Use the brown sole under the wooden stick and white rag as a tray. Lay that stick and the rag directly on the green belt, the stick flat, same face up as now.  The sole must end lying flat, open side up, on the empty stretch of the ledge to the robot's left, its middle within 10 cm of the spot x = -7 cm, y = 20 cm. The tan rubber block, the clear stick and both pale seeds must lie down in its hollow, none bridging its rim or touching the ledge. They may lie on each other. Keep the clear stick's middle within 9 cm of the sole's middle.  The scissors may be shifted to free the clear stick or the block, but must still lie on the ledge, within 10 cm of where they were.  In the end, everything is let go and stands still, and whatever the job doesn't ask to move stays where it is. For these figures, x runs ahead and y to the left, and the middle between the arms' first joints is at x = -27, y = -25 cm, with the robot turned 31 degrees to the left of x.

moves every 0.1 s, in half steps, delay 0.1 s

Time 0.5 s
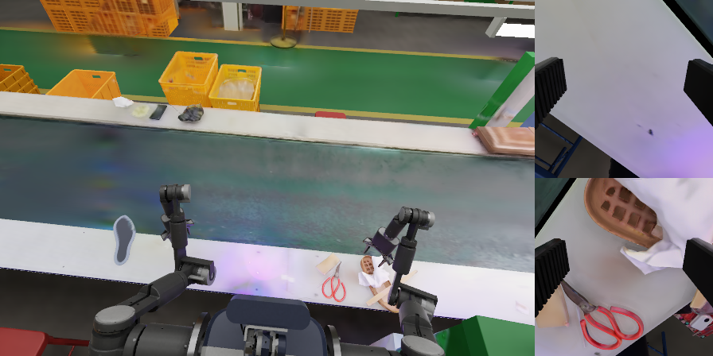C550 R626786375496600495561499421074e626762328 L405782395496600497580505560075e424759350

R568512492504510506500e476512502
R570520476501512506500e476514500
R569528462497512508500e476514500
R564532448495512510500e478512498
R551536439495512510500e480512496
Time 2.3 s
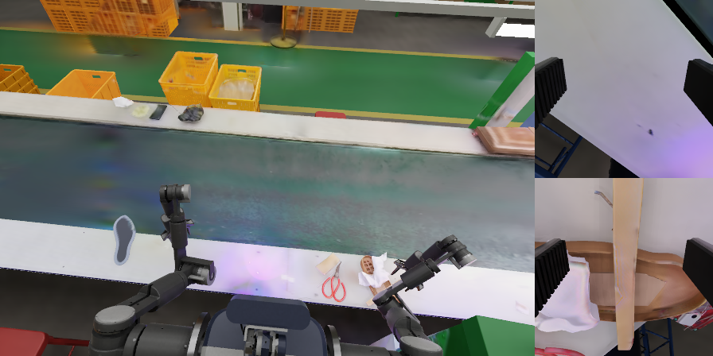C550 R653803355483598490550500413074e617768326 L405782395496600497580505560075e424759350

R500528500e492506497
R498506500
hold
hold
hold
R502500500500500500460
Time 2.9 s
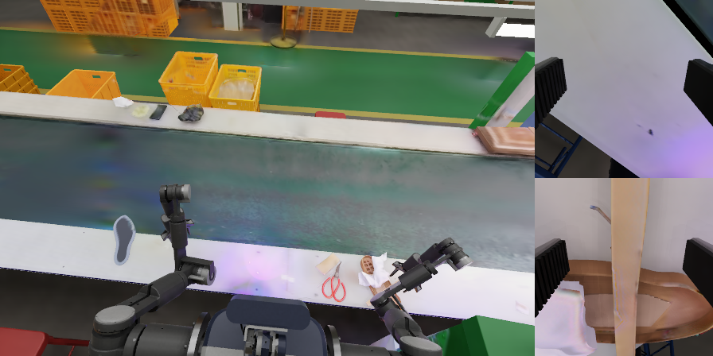C550 R653807355483598490550500413074e615769325 L405782395496600497580505560075e424759350

R500500500500500500460
R500500500500500500464
R500500500500500500483
hold
hold
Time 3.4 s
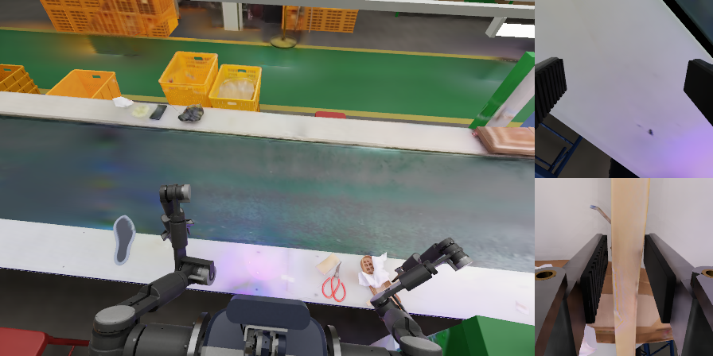C550 R653807355483598490550500413026e615769325 L405782395496600497580505560075e424759350

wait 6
R500500500500500500495
R500500500500500500495
R500500500500500500495
R500500500500500500495
R500500500500500500495
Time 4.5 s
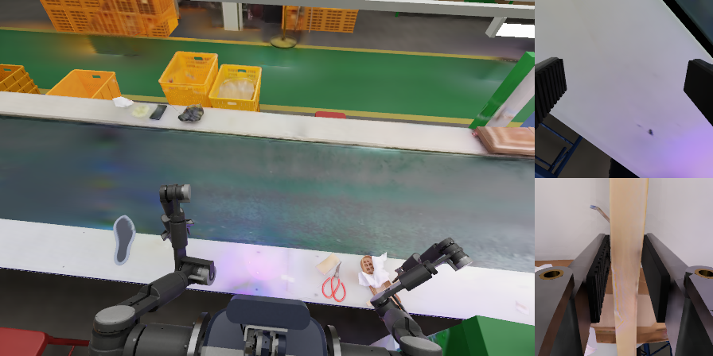C550 R653807355483598490550500413022e615769325 L405782395496600497580505560075e424759350

R500500500500500500495
R500500500500500500495
R500500500500500500495
R500500500500500500495
R500490500500500500508
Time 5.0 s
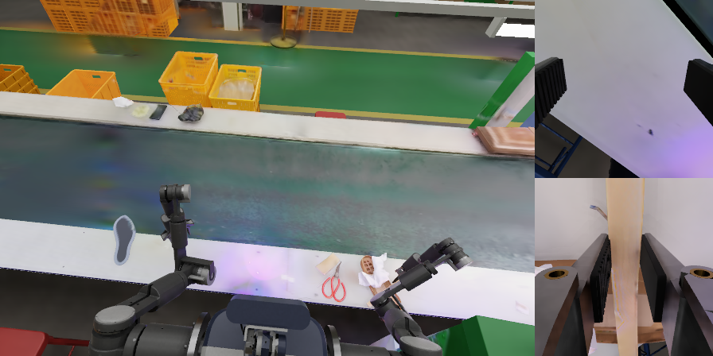C550 R653807355483598490550500413020e615769325 L405782395496600497580505560075e424759350

R500478500
R500474500
R502472500
R502472502
R502474502
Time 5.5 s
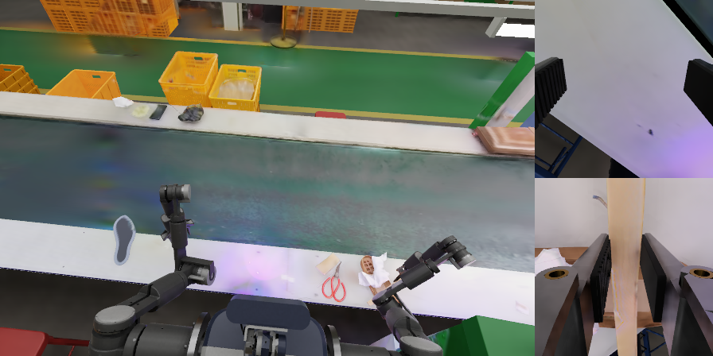C550 R653801355482598489549500413020e617767327 L405782395496600497580505560075e424759350

R502474502
R502472500
R502472500
R502474502e502482518
R502474502e498482520
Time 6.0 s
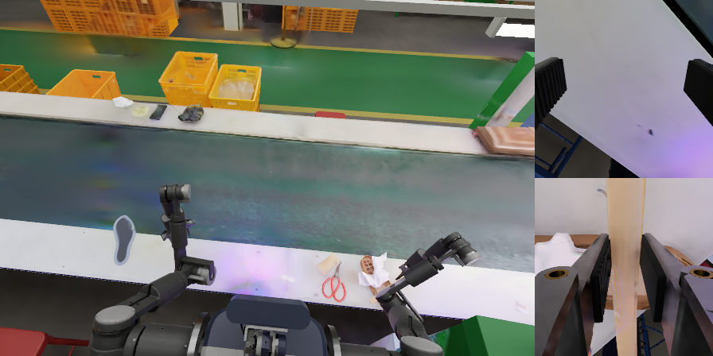C550 R653795354483598489550499413020e620765329 L405782395496600497580505560075e424759350

R498472504
R500482502
R502494502
hold
hold
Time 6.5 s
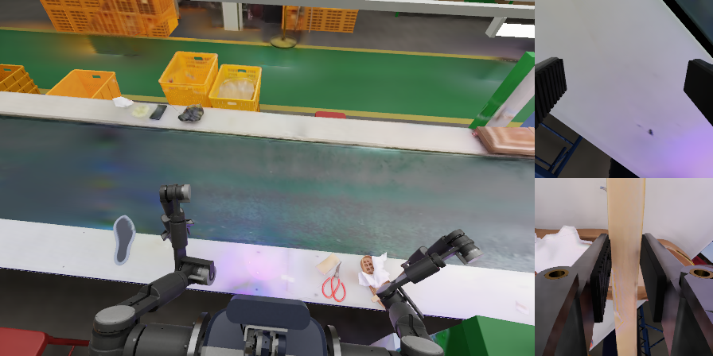C550 R653791355482598490550500413020e620762332 L405782395496600497580505560075e424759350

hold
R504500504500502500500e502496504
R515500515500508500500e505486512
R529500532498516500500e508472521
R540500547498522500500e511458531
R547498558498524500500e513448539
R548498568498526502500e516436543
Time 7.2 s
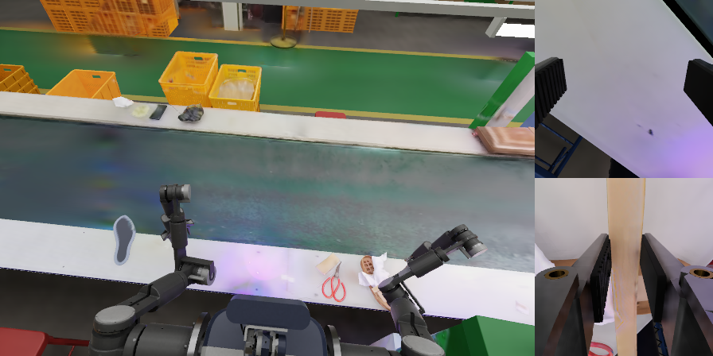C550 R660792362482598490538498407020e622756336 L405782395496600497580505560075e424759350

R547498576500530502500e518428545
R541496585500530502500e518422543
R534494587500526502500e518418541
R524490590502524500500e517416535
R516488591502522500500e515418531
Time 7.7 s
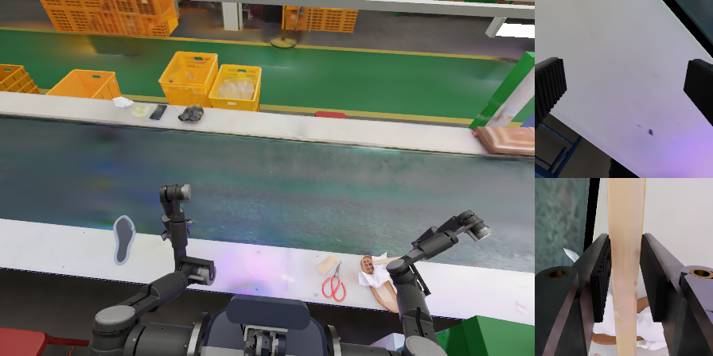C550 R671792383480598494511496401020e626738346 L405782395496600497580505560075e424759350

R507484586504518502500e516422525
R499482578506514501500e514430519
R494484567504512502500e509442513
R492484551504508502500e509454509
R495488531e504474506
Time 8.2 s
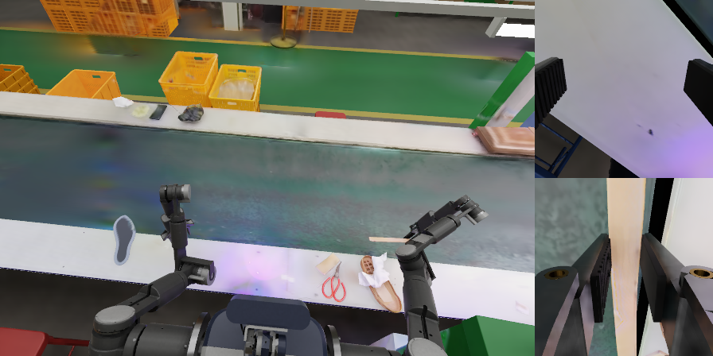C550 R672789403479598500495499400020e629721351 L405782395496600497580505560075e424759350

R497494512e502490502
hold
hold
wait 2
R502540504e503518494
R505630508500500498500e514556481
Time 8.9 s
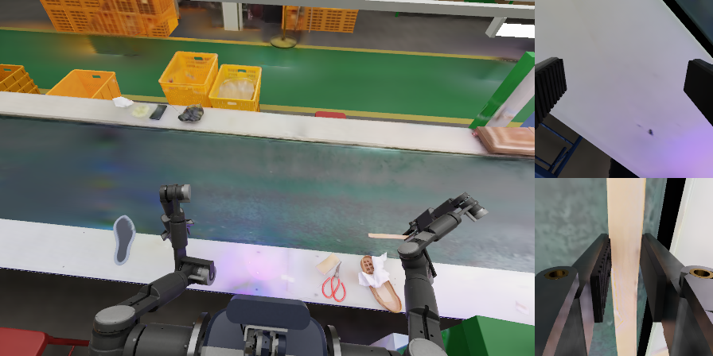C550 R672791406479598502494501400020e630721351 L405782395496600497580505560075e424759350

R500696496e521584466
R492670481e519572468
R494584480e513532483
R499520492
hold
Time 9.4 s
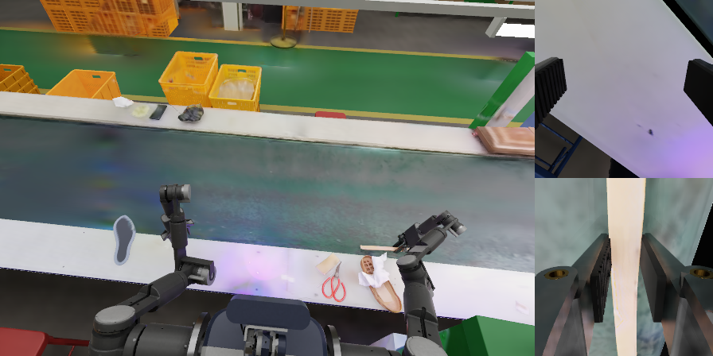C550 R672821405480598501495500400020e633732346 L405782395496600497580505560075e424759350

hold
hold
R500500500500500502540
R500500500500500502540
R502500500500500500540
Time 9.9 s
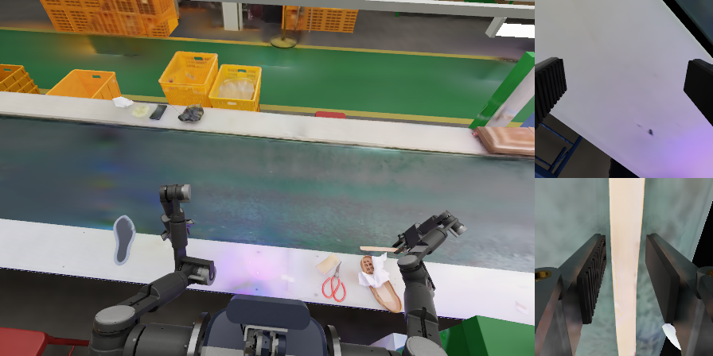C550 R672821404479598501495500400047e633732346 L405782395496600497580505560075e424759350

R500500500500500500527
R500500500500500500516
R500502500500500500509
hold
hold
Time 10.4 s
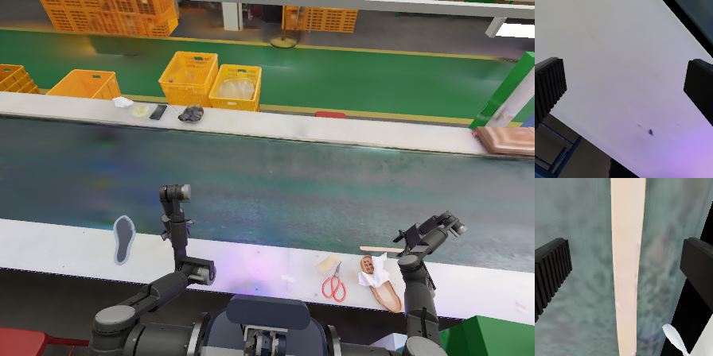C550 R672821404480598501494500400071e633732346 L405782395496600497580505560075e424759350

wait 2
R500490500
R500480500
R500476500
R500474502
R500476502
R500476502e504504496
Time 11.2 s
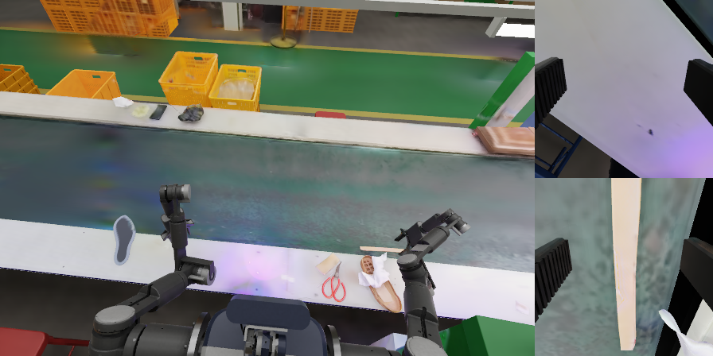C550 R673816404479598501494500400071e633731347 L405782395496600497580505560075e424759350

R500486500e506506496
R506498496
hold
hold
hold
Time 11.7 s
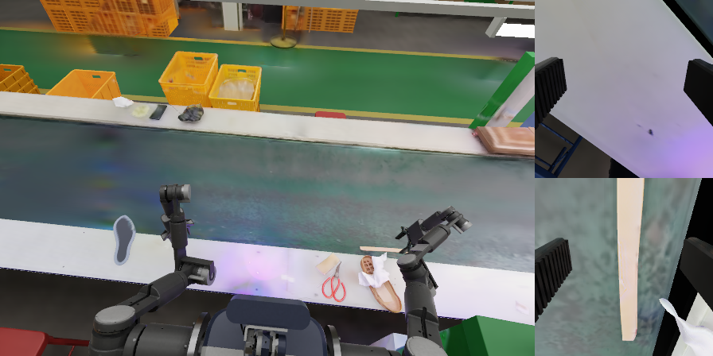C550 R672813405480598502494500400071e632732347 L405782395496600497580505560075e424759350

R498496496e496502500
R489484485496498500500e482512504
R474468474494498499500e468522503
R461454465494496499500e450534504
R446448460494494499500e442538503
R436446461496496498500e440538501
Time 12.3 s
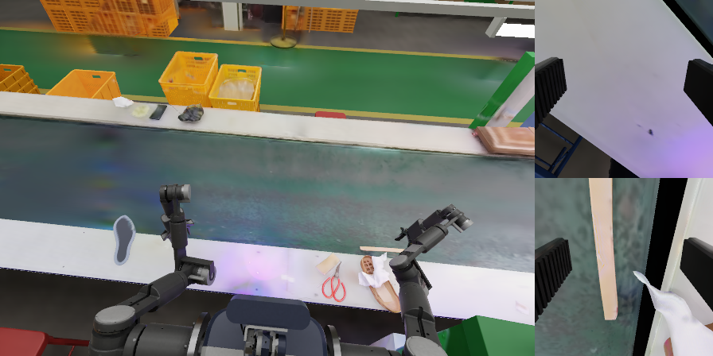C550 R665803397480598496497496400071e625736347 L405782395496600497580505560075e424759350

R435450463498496500500e442534499
R441460469e454526498
R460476481e470518499
R481492494e488508499
R496500500
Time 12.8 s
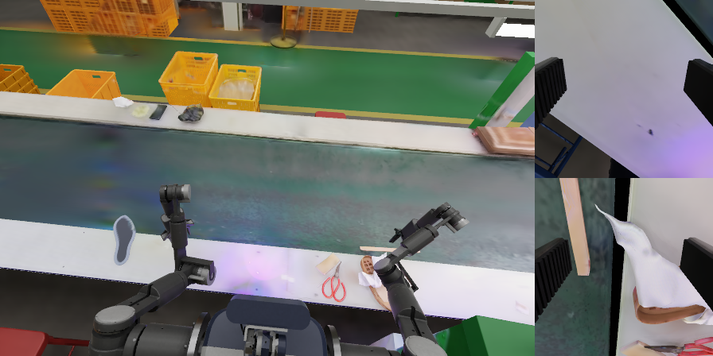C550 R653794391480598495498495400071e615742347 L405782395496600497580505560075e424759350

hold
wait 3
R491500493498498500500e494506499
R470502474494496499500e477522492
R440506451492494497500e454544482
R412508431490492497500e435560471
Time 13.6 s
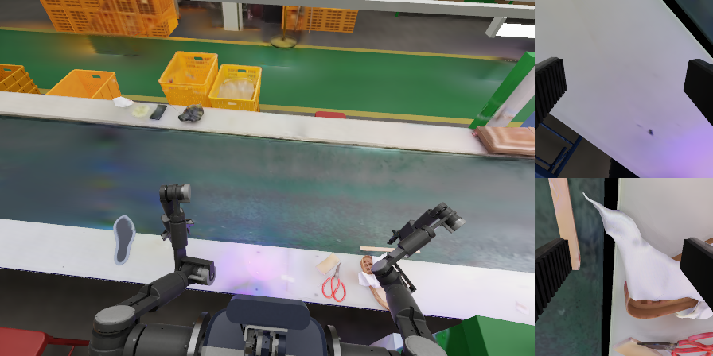C550 R647794385481598491501491400071e610747345 L405782395496600497580505560075e424759350

R391508421488492499500e427566462
R383504420490492501500e424562458
R387502425494492503500e428556458
R404502438496494502500e442544461
R440502461e464526475
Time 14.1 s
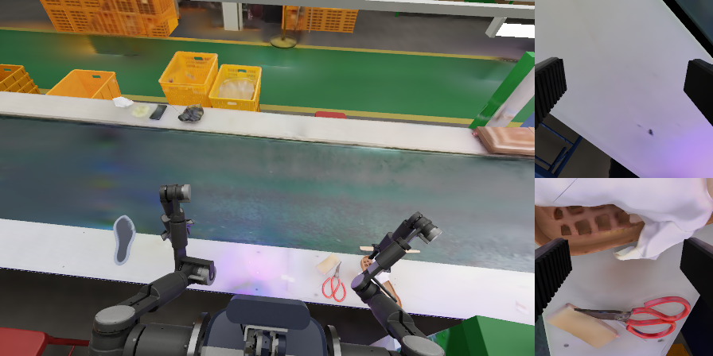C550 R620794366481597483507484402071e595760337 L405782395496600497580505560075e424759350

R477502484e485510489
R494502497
hold
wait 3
R498530496500498500500e495516484
R489588489500494500500e484546453
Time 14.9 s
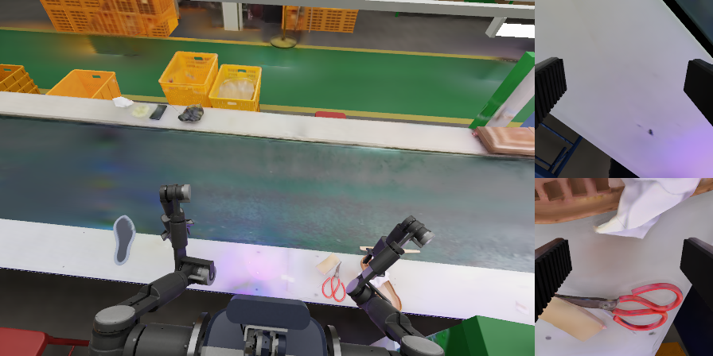C550 R617796364481597483508484402071e591764332 L405782395496600497580505560075e424759350

R483602483e479552444
R487558483e487528467
R493516491
hold
hold
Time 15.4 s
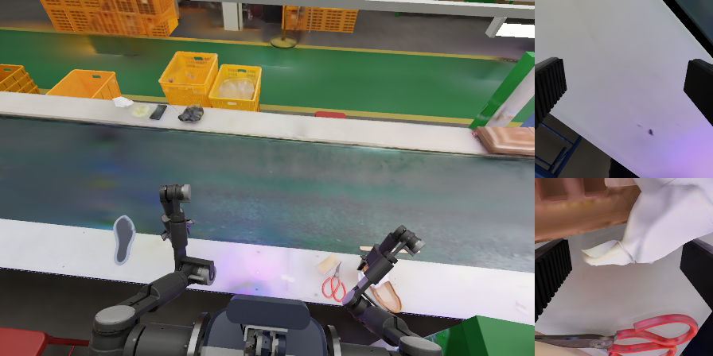C550 R615810362481596481510483402071e588770326 L405782395496600497580505560075e424759350

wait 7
R502500500500500500495
R500500500500500500495
R500500500500500500495
R500500500500500500494
R500500502500500500494
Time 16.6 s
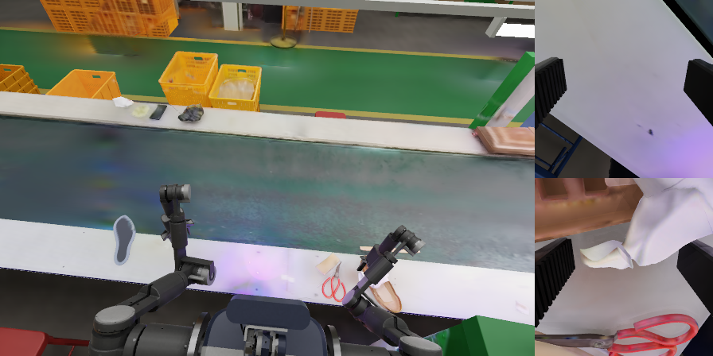C550 R614810362481596481510483402068e588770326 L405782395496600497580505560075e424759350

R500500500500500500495
R500500500500500500494
R500500500500500500494
R500500500500500500495
R500500500500500500494
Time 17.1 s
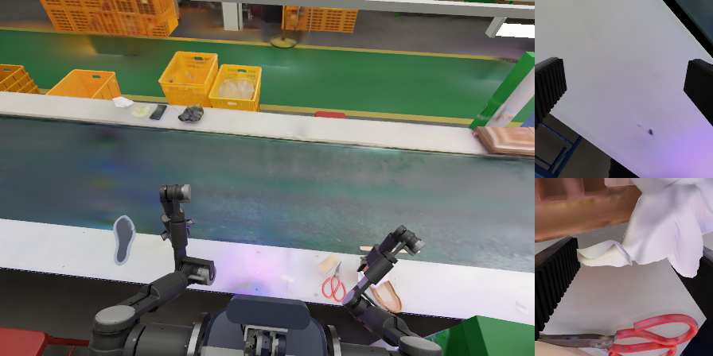C550 R615809362481596481510483402062e588770326 L405782395496600497580505560075e424759350

R500500500500500500495
R500500500500500500495
R500490500500500500507
R500480500
R502478502
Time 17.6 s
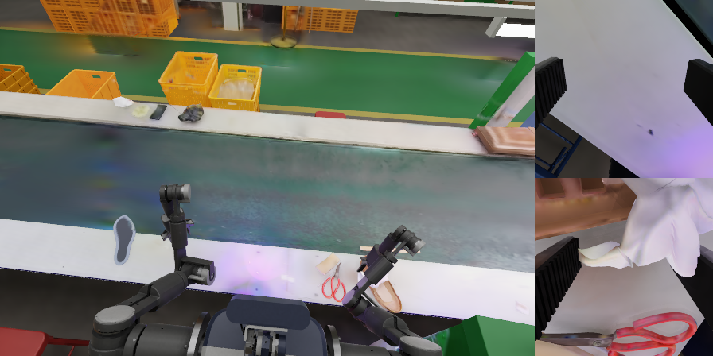C550 R614808362481596481510483402060e588770326 L405782395496600497580505560075e424759350

R502478502
R502476502
R502476502
R502476500
R500476500
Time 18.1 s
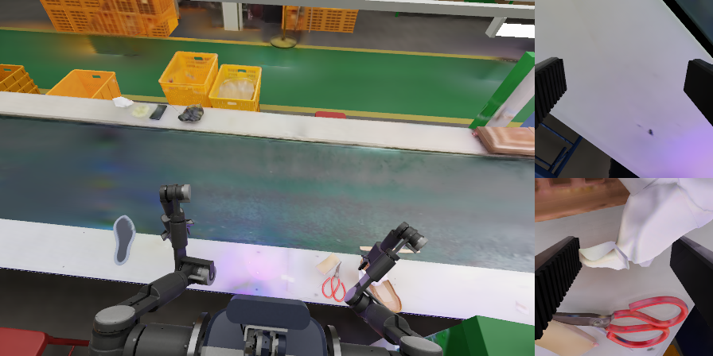C550 R614802362481596481511483402060e590768328 L405782395496600497580505560075e424759350

R500486502
R502496502
hold
hold
hold
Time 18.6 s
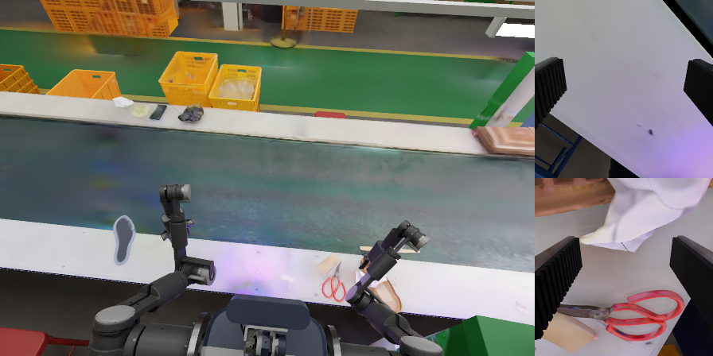C550 R614800362481596481510483402060e591767329 L405782395496600497580505560075e424759350

hold
hold
hold
hold
hold
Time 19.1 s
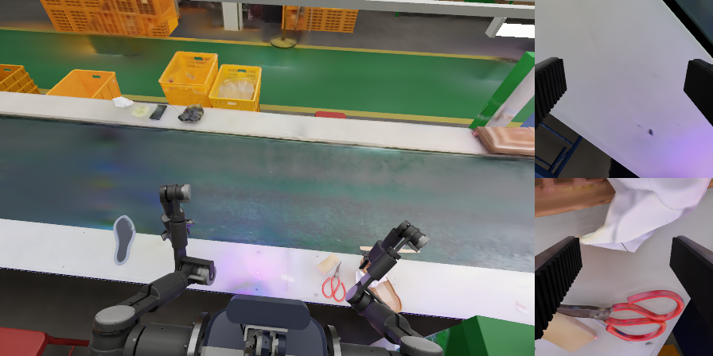C550 R614800362481596481511483402060e591767330 L405782395496600497580505560075e424759350

hold
R494492525502500498500e495488512
R483468584507500489500e483458538
R466434645516500481500e467426561
R449406677524498476500e458406570
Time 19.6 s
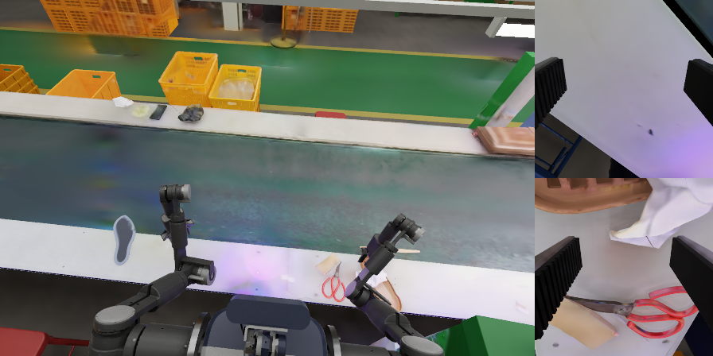C550 R613796373487598485508486401060e589762333 L405782395496600497580505560075e424759350

R444398663526498478500e459406560
R457422610519498484500e473434538
R480462546508498495500e487470517
R495490510
hold
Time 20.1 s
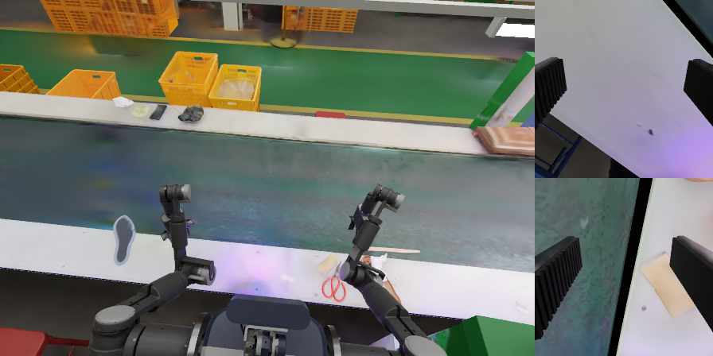C550 R604780401500600499508499400060e582746345 L405782395496600497580505560075e424759350

hold
hold
R501504506502500498500e498502498
R504514524504500496500e498502498
R506526548506498496500e500498500
R506540570509496493500e500498502
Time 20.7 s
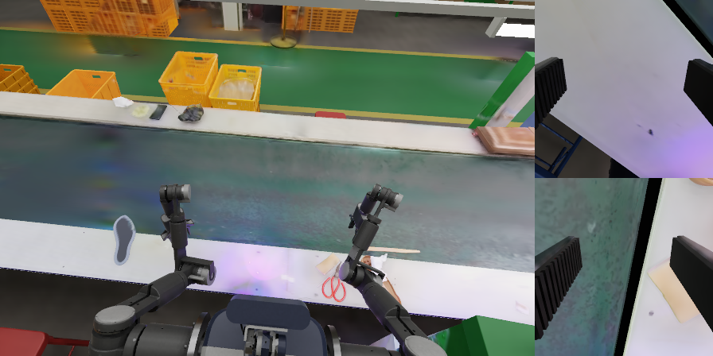C550 R605782405502600502507501400060e582746344 L405782395496600497580505560075e424759350

R501552586511496493500e500498500
R494560595513498493500e500496502
R482566600516498495500e500496502
R473572603518496498500e500496502
R464574597518498500500e502496502
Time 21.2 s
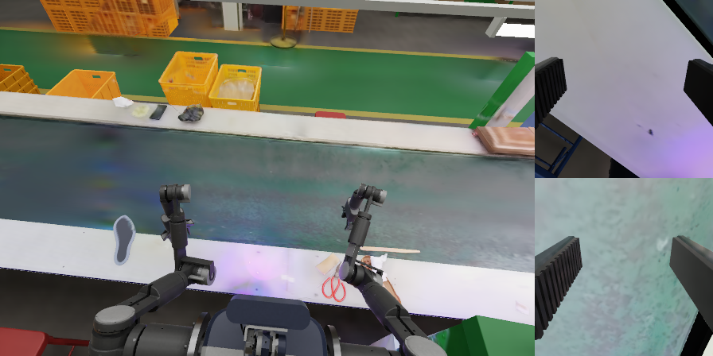C550 R603799433508598518511517402060e582746345 L405782395496600497580505560075e424759350

R457572588516500503500e502496504
R452568576514500505500e502494504
R453560562514500505500e500496502
R460550548512502505500e500498500
R469538533506502505500e500496502
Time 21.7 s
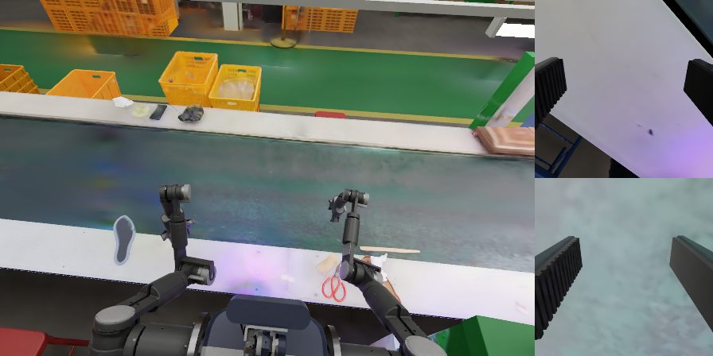C550 R591815453505595532508532406060e582745345 L405782395496600497580505560075e424759350

R481524518504500504500e500496504
R493508507e500500500
hold
hold
hold
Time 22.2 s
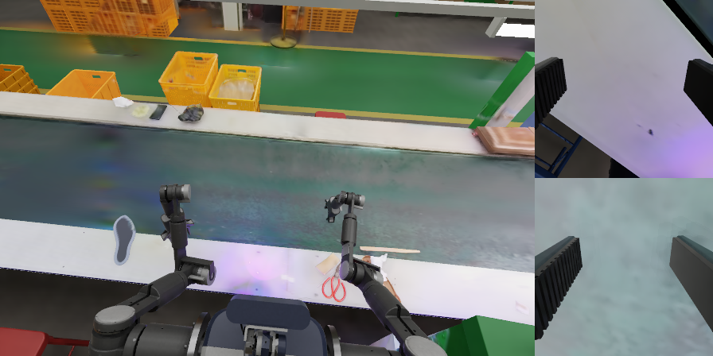C550 R589817455503594534508534406060e582745345 L405782395496600497580505560075e424759350

hold
R500500500498500500515
R500500500498500500515
R500498500500500500513
R500498500500500500506
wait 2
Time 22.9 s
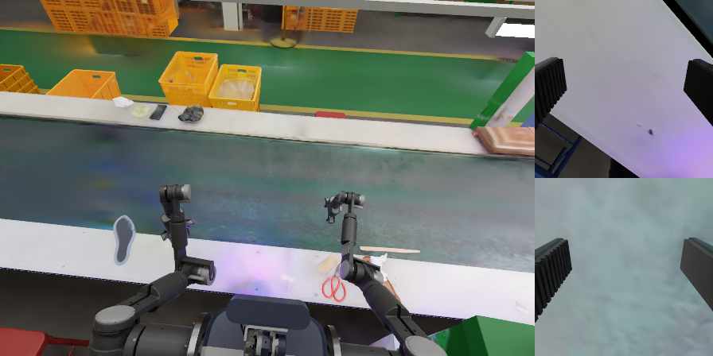C550 R588818455503594534508533406071e582744346 L405782395496600497580505560075e424759350

hold
R500490500
R500478500
R500472502
R500472502
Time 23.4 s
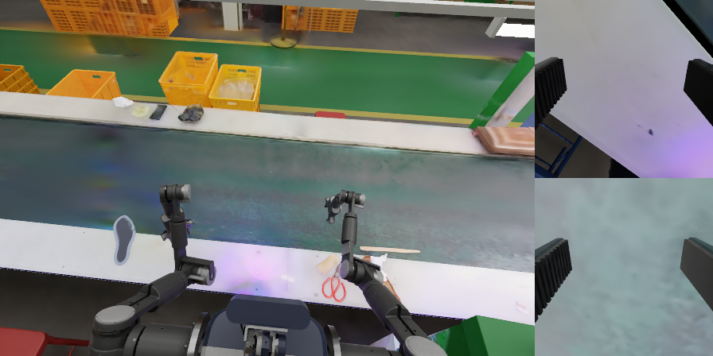C550 R589816455503594533508533406071e582744346 L405782395496600497580505560075e424759350

R500470502e512500501
R498470502e516500503
R506472501
R504470502
R500482502
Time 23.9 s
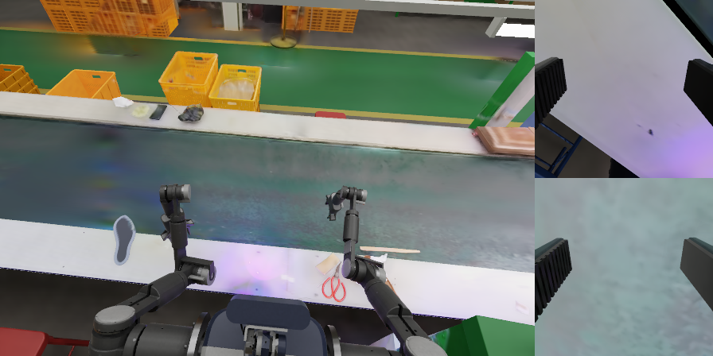C550 R589808455503594533508533406071e584743347 L405782395496600497580505560075e424759350

R500494502
hold
hold
R502498498e500502498
R505500490498494498500e504506498
R512504479494488495500e510508497
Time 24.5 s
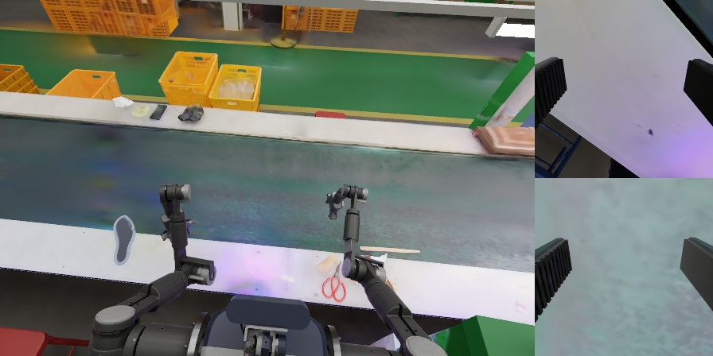C550 R589806454503594533510533406071e585743347 L405782395496600497580505560075e424759350

R519506468491482493500e514510497
R525506458489476493500e520514494
R528506447485470491500e526516494
R531506441483466491500e530516493
R533504435483462491500e531518491
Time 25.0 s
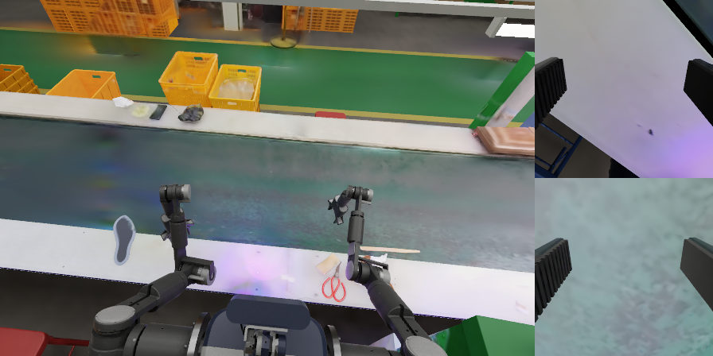C550 R594808442502598522536520409071e589746345 L405782395496600497580505560075e424759350

R534504425481458492500e533520489
R533502419479454494500e537520489
R533500415478452496500e539520489
R530496409478452496500e539520487
R528494407478450498500e541522484
